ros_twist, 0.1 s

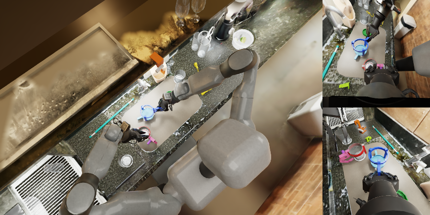R 422 -57 59, 19 46 -87, 93 -37 0, 12. L 319 103 145, -20 -51 -84, -93 -16 33, 35. Camera 132 133 1272, 23 -18 -96, -62 -79 0

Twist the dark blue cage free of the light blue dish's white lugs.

right_twist: {linear: {x: -0.043, y: -0.039, z: 0.003}, angular: {x: 0.04, y: -0.02, z: 0.13}}
right_gripper: {position: 0.000}
left_twist: {linear: {x: 0.024, y: -0.039, z: 0.002}, angular: {x: 0.07, y: -0.15, z: -0.06}}
left_gripper: {position: 0.035}
